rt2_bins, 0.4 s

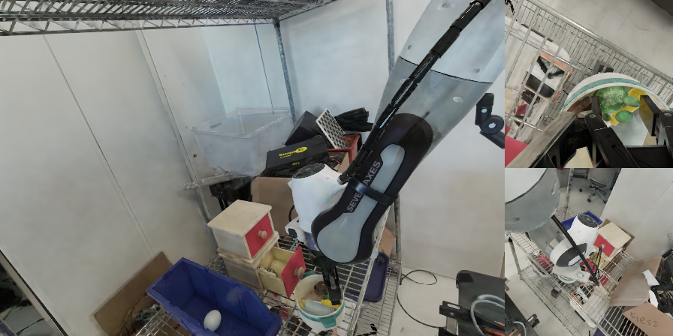R 585 -52 57, -3 1 -100, -57 82 2, 43. Camera 349 346 615, 66 -66 -36, -75 -61 -25

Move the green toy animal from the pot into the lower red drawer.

0 128 128 128 128 129 128 142
